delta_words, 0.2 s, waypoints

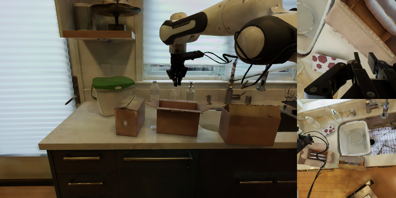R 161 192 880, 7 99 9, -85 11 -52, 23. Camera 434, 0 30 95, 100 0 0

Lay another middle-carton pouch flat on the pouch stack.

R left 9 up 10 near 24 tipnear 1 cw 32 tipleft 1 open 1
